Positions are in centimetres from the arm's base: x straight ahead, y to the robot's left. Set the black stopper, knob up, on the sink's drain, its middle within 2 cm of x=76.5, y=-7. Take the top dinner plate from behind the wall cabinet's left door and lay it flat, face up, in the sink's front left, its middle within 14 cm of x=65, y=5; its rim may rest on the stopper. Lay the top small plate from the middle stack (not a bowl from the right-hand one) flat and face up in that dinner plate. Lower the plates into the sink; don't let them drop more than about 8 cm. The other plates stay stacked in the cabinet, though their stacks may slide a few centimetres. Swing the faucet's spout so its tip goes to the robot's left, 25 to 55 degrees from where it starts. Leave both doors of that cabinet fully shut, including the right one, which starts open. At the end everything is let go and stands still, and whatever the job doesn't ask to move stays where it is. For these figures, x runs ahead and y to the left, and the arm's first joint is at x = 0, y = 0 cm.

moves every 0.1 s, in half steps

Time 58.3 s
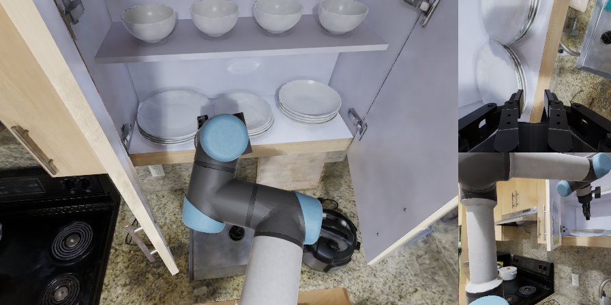C548 R481625371480572566522569431028

R458542585542490517500
R458540570538490515500
R457538555535488515500
R459534541534488514500
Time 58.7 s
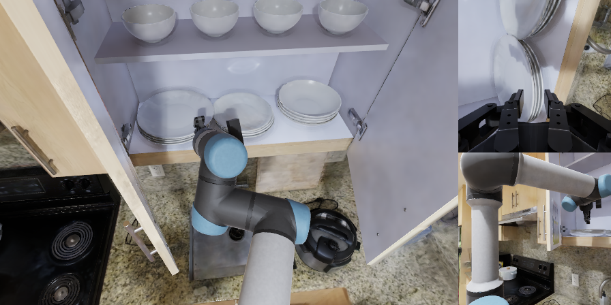C548 R477629380473560575520580443028

R460532530530488512500
R462528520527488511500
R467526514523490510500
R471522508519492508500
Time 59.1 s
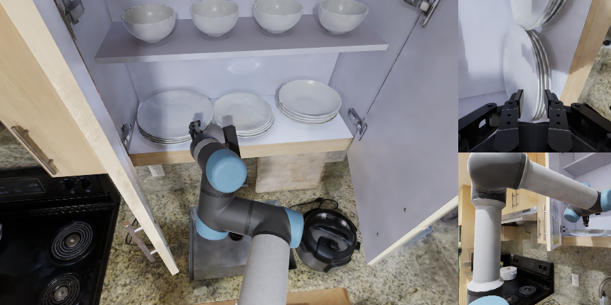C548 R472632384466548581518588456028

R475518504515494506500
R483514501511494504500
R489510499507496502500
R494508499
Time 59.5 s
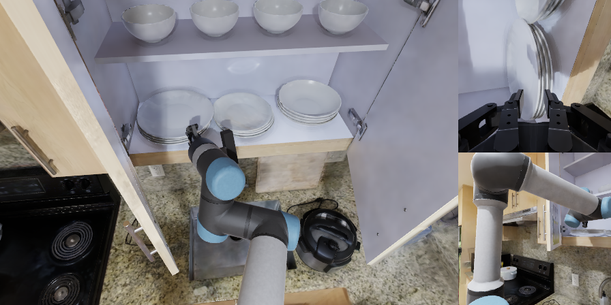C548 R470634385464543583517590461028

R497506500
R499506498
R499504498
hold
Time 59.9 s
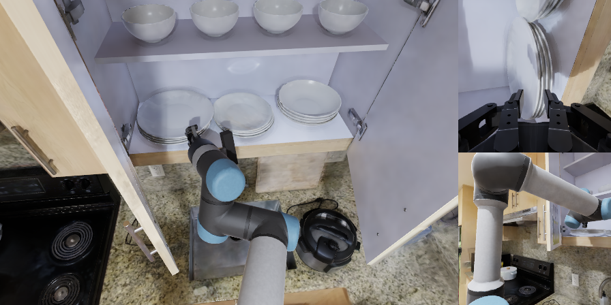C548 R469634385463542583517591462028

hold
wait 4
R504504520499492498500
R513518561499472498500
R526528600499454498500
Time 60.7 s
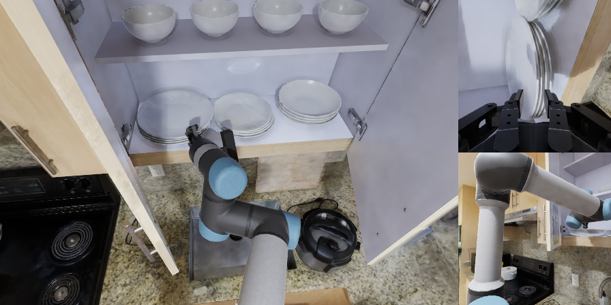C548 R469635387460543581519590462028

R534528609500448500500
R531522586501458502500
R522512556501472502500
R515506531501486502500
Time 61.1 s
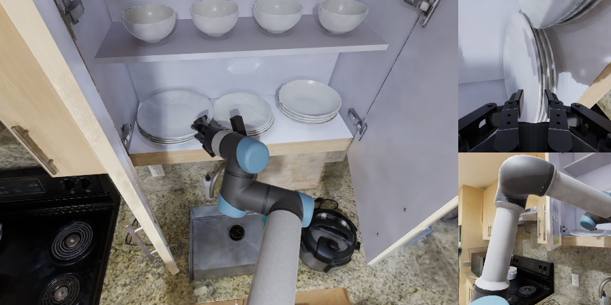C548 R473638398446543572526590466028

R508502517501494502500
R505500509
R504500505
hold
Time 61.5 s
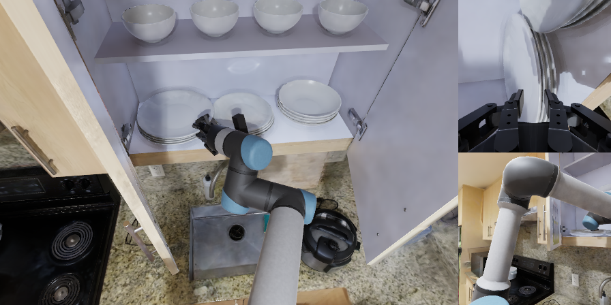C548 R473639399444542571526591467028

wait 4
R498500501
R497500503
R495500504
R494502505
R494502505
R492504506
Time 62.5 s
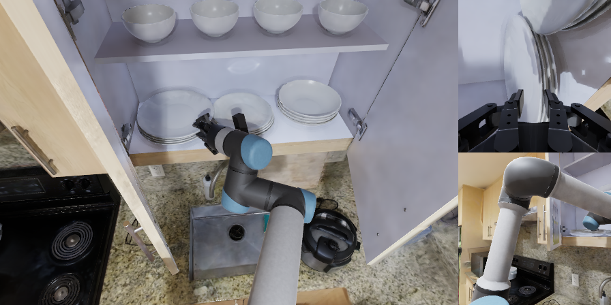C548 R474639400444542572526591467028

R492504506
R492504506
R492504506
R493504503
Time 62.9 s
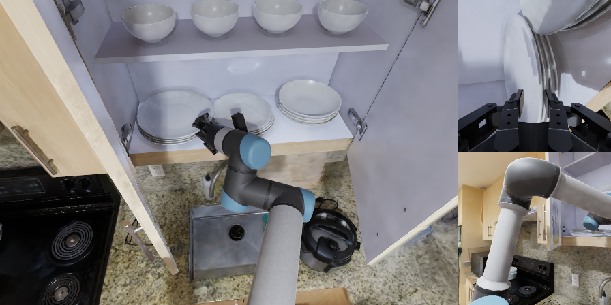C548 R473639400445542572526591467028

R493504503
R493504503
R491504505
R494504505
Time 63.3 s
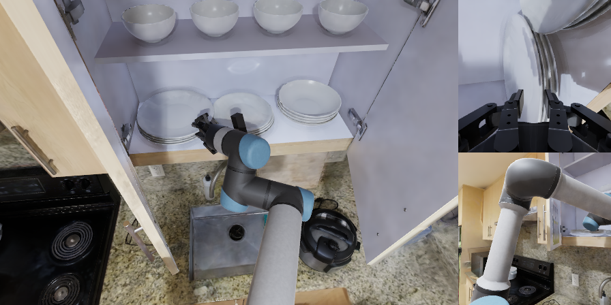C548 R473639401445542572526591467028

R492502506
R492502506
R492502506
R492502506
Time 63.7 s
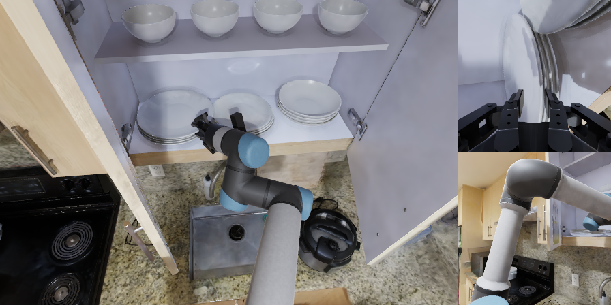C548 R472640402445542572526591467028

R492502506
R491502505
R493500503
R494498502
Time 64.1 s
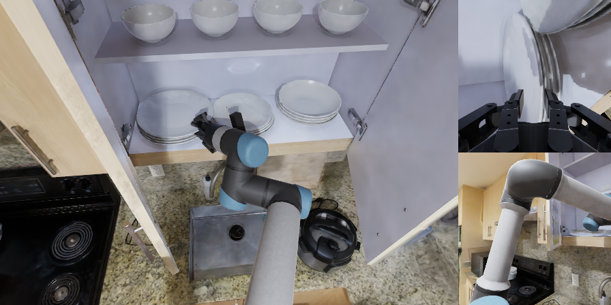C548 R472640402445542572526591467028

R496498501
R497496500
R496496498
R496494498
R496492498
R496490498
R496488498
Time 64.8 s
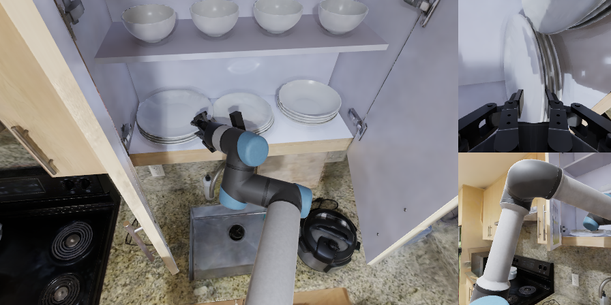C548 R472639402445542572526591467028

R496488498
R494488499
R494488499
R494486499
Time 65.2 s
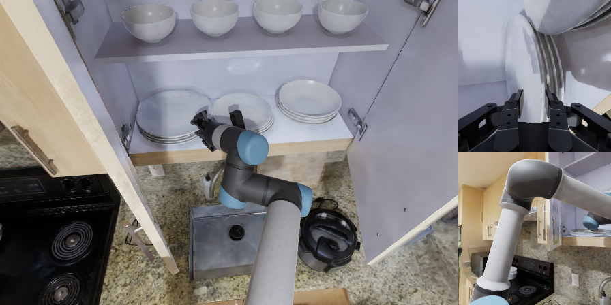C548 R472638402445542572526591466028

R494486499
R494486499
R494486499
R494488499
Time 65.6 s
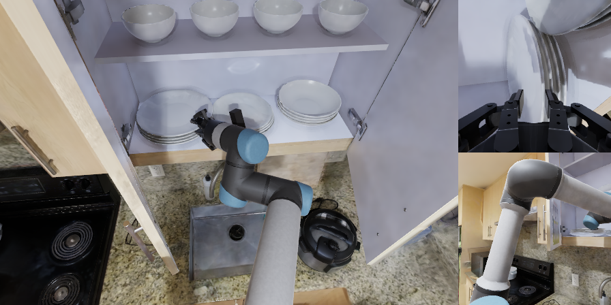C548 R472637403445542572526591467028

R493490498
R492490499
R493490501
R493490501
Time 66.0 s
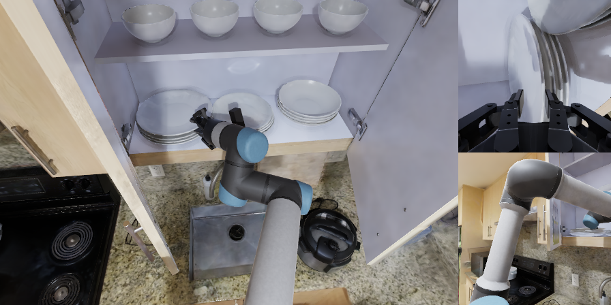C548 R471636403444542572526591467028

R494490502
R494490502
R494492502
R493492503
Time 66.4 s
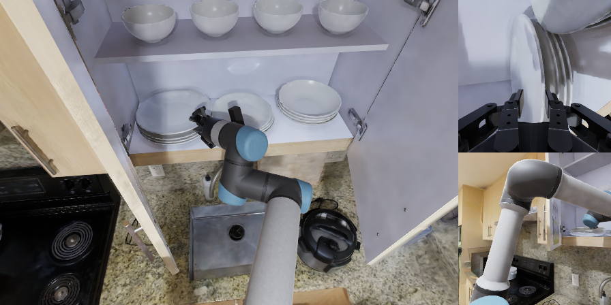C548 R471635403445542572526591467028

R493494503
R500500500
R500500500
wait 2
R495504504
R492506509
R489508514
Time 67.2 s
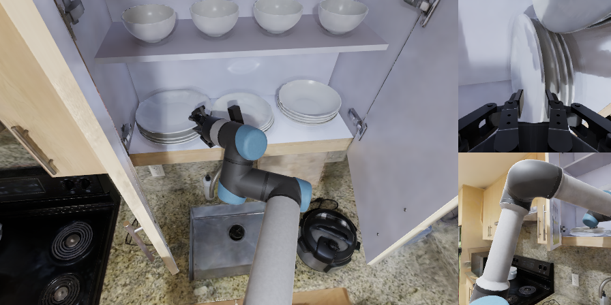C548 R470635404444542572526591467028

R485508517
R482508519
R482508519
R484506515
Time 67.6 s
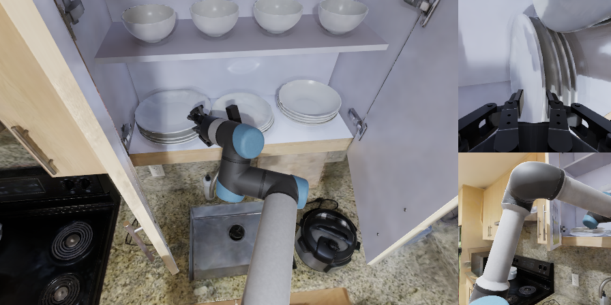C548 R469636406444542572526591467028

R488504510
R494502502
R499500498
R502498493
R505498491
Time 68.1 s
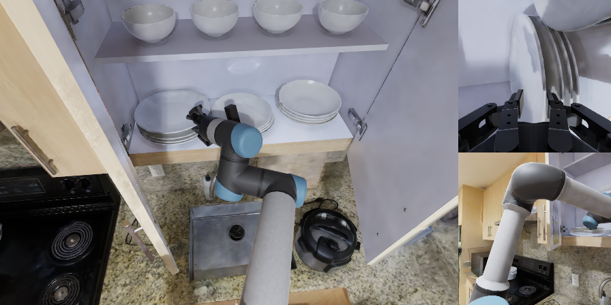C548 R468636406444542572526591467028

R505498491500500500472
R504498492500500500472
R502498493500500500472
R501498494
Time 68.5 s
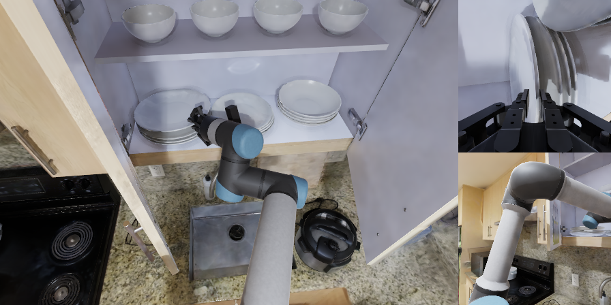C548 R469636406444542572526591467010

R500498497500500500486
R500498497500500500494
R499498498500500500494
R499498498500500500494
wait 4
R502492499
R503486497
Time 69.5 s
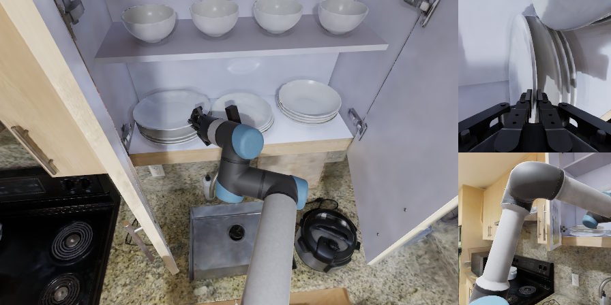C548 R469636405444542572526591466006

R505478496
R506472495
R513458487
R518448481
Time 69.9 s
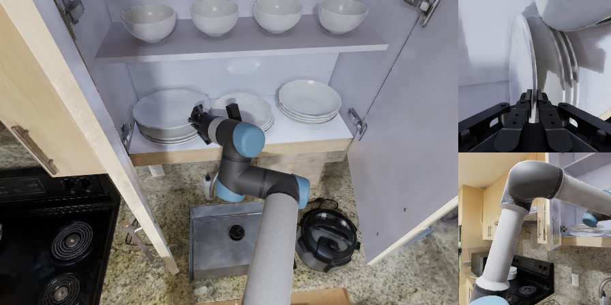C548 R469633404444543571526590466006

R523440474
R525434470
R520448476
R515462483
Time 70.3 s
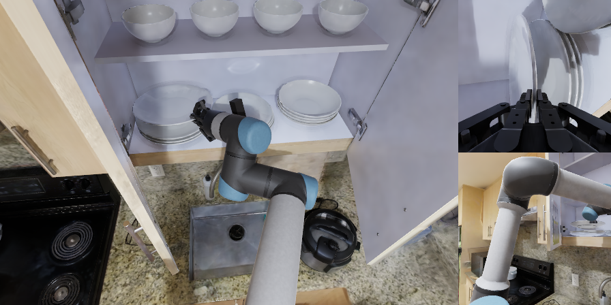C548 R472627401444543571526590466006

R508476491
R505486496
R503490497
R502494499
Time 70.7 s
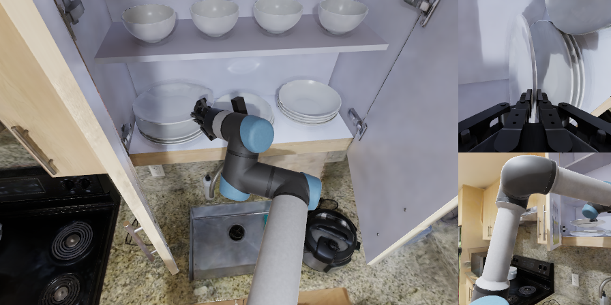C548 R473625400444543571526590466006

R500496500
hold
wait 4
R512498496502502499494
R544488478499506496494
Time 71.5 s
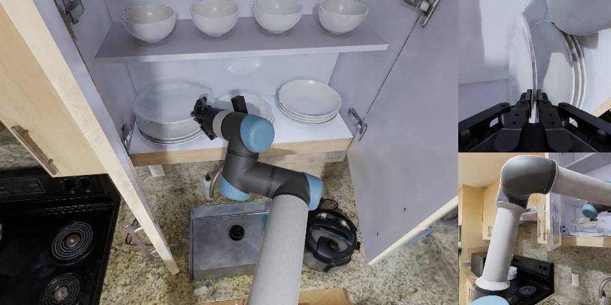C548 R473624400445542572526591467006

R592472449495514491494
R643458410490520485494
R683448367486528480494
R704444323483532475494
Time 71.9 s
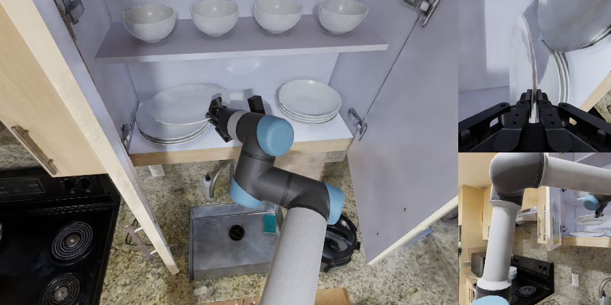C548 R488619391453547574528588462006

R661458349485526481494
R656464320481528479494
R641474299479528481494
R629482272476530480494
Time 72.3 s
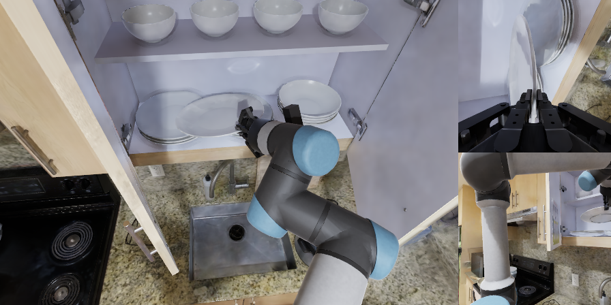C548 R506613373465555576531583454006

R595490315480522485494
R573500313479522486494
R551508325480518488494
R536512337482516491494
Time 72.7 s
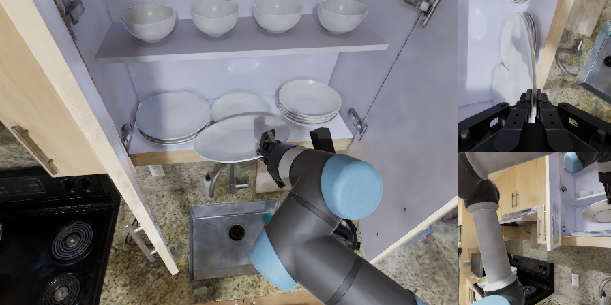C548 R519611347477564574531576443006

R522514369485514494494
R512514410489510496494
R506512447493506498494
R503510472
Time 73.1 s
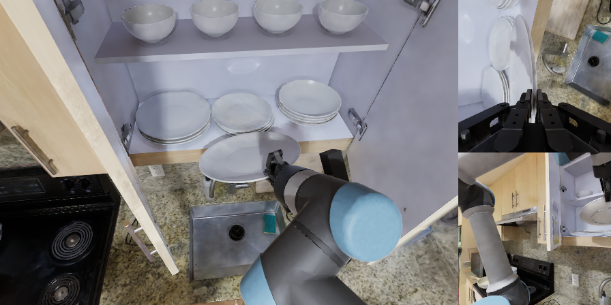C548 R521612334483568572530573439006

R501508486
R501508494
R500508497
R502508499
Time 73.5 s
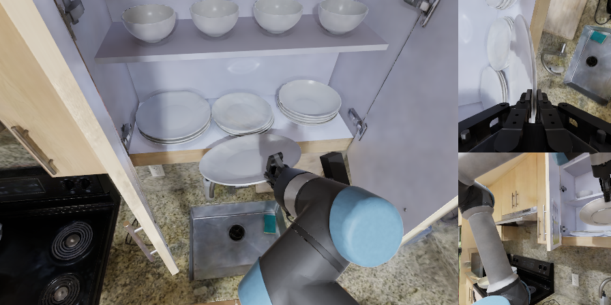C548 R521613333483568571530572438006

R500506500
hold
hold
hold
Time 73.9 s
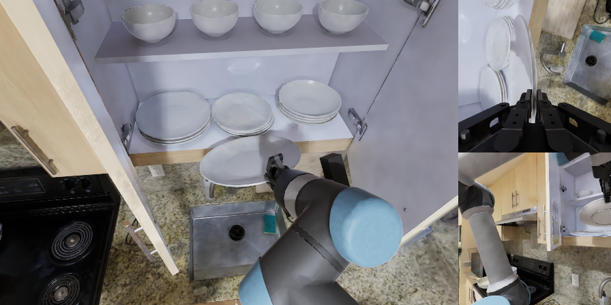C548 R521613333483568571530572438006

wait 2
R504530505497494500494
R506612513489482496494
R501726514478464492494
R500710513481466492494
R480792501474452490494
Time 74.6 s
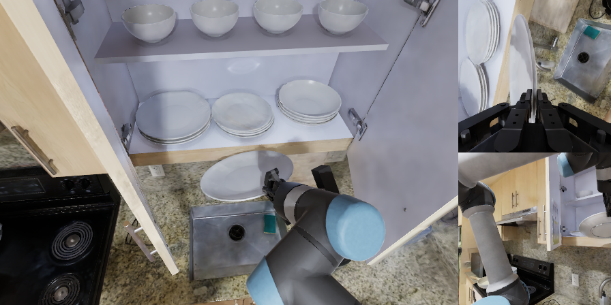C548 R521632334477573564538567437006

R479728496479462494494
R457782478475452492494
R462714479481462495494
R445736464481456495494
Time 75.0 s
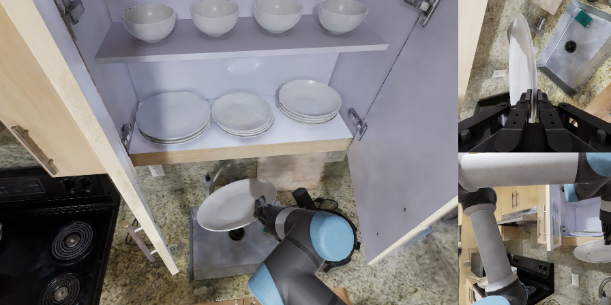C548 R518663333469580552551560438006

R446704462483462498494
R456652468487470497494
R470600478492480499494
R482554487496488498494
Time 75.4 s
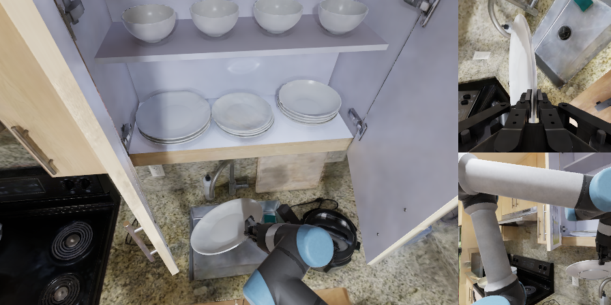C548 R512683329464583543560556442006

R492526493497494500494
R496512498
R499506498
hold
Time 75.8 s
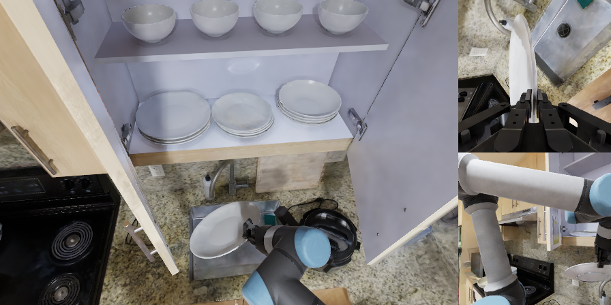C548 R512685329463583542561555443006

hold
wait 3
R503502503
R508510517500498500494
R518526535500496500494
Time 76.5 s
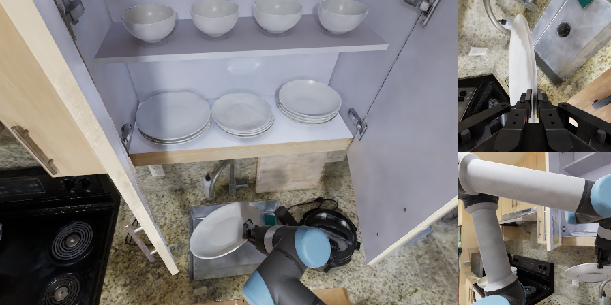C548 R512686329463583541561555443006

R528544557501492502494
R538568579501488502494
R546594602501484502494
R550622619501482502494
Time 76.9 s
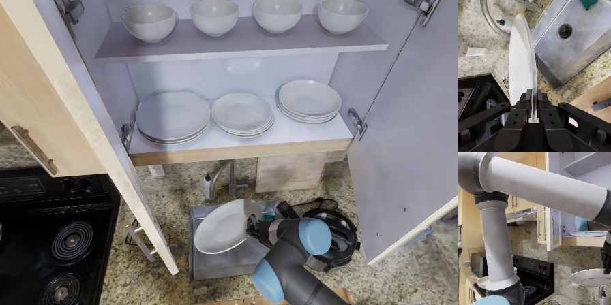C548 R515692335461583540562556445006

R548654633501478502494
R543686643501476502494
R533718646501474502494
R521676612501480502494
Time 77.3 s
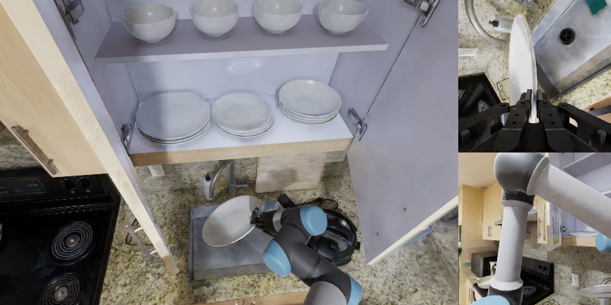C548 R521715353456583535567556452006

R510698608501480502494
R496722601500480503494
R482758599500476503494
R482710576500482503494
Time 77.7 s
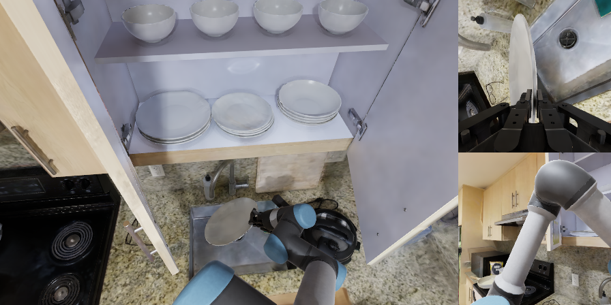C548 R521741366452582531570557457006

R469730566500480503494
R456744551501480502494
R463694537501484502494
R451712529501482502494
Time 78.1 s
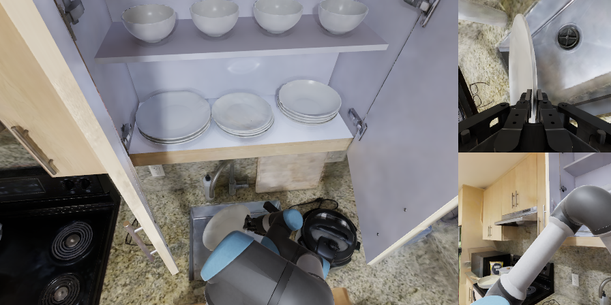C548 R517768372449582526573557463006

R441720517501482502494
R433732506501482502494
R429730495500482503494
R430710487500484503494
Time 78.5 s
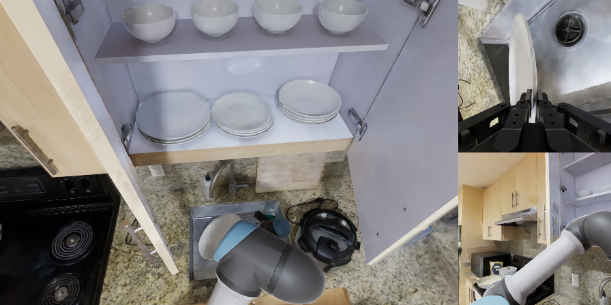C548 R510795373447581522575558468006

R438674483501486502494
R452628485501490502494
R468582490501494502494
R483546495
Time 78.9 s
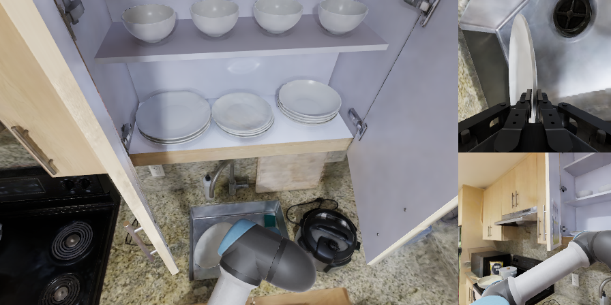C548 R504812371445581520576559472006

R492522499
R497510503
R500504503
hold
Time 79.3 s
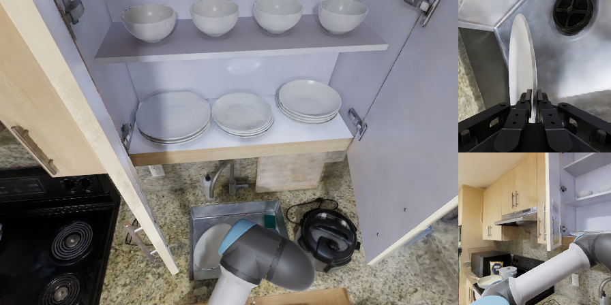C548 R503814371445581520576559472006

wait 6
R497508500
R496518501
R493528501
R491536502
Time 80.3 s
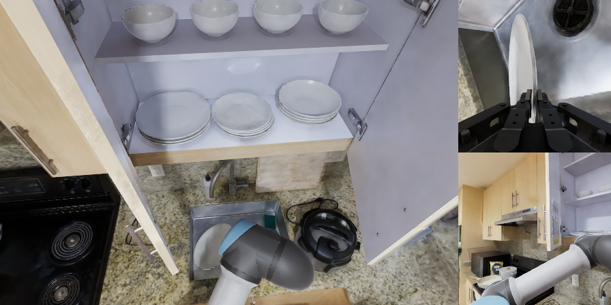C548 R503816371445581520576559472006

R490540503
R490540503
R494540502
R500538500
